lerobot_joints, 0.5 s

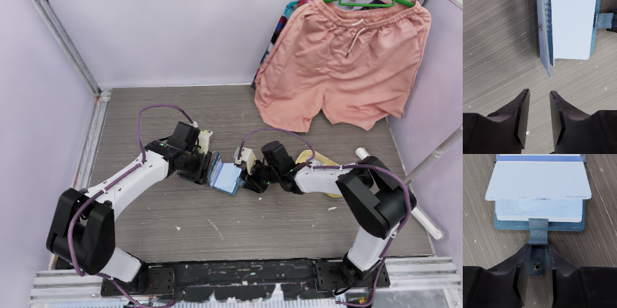R joints 35 105 48 10 -25 -22, 296 -20 19, 26 71 -65, 93 -37 -4, 20. L joints -27 90 61 -35 8 -6, 286 126 90, 30 -32 -90, -42 -89 18, 24. Camera -94 29 904, 49 0 -87, -3 -100 -1
{"right_j1.pos": 35.1, "right_j2.pos": 104.5, "right_j3.pos": 47.5, "right_j4.pos": 10.4, "right_j5.pos": -25.2, "right_j6.pos": -21.9, "right_grip.pos": 22, "left_j1.pos": -27.3, "left_j2.pos": 90.5, "left_j3.pos": 61.1, "left_j4.pos": -35.5, "left_j5.pos": 8.0, "left_j6.pos": -5.7, "left_grip.pos": 27}

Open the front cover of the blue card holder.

{"right_j1.pos": 35.1, "right_j2.pos": 104.6, "right_j3.pos": 47.3, "right_j4.pos": 11.8, "right_j5.pos": -23.9, "right_j6.pos": -21.9, "right_grip.pos": 0, "left_j1.pos": -28.6, "left_j2.pos": 96.7, "left_j3.pos": 70.6, "left_j4.pos": -35.4, "left_j5.pos": 6.5, "left_j6.pos": -9.2, "left_grip.pos": 28}
